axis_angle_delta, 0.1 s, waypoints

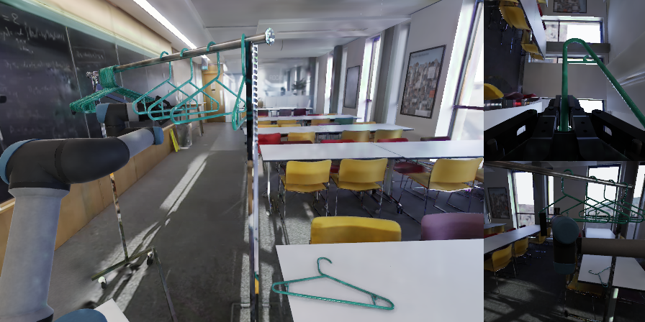R 499 506 652, 96 -27 -1, 2 2 100, 9. Camera 37 -504 723, 61 74 -28, 77 -64 -3

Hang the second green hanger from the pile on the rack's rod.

position: -0.1 -0.1 -0.4; rotation: 0.65 -0.39 -0.65 0.1; gripper: 0.0
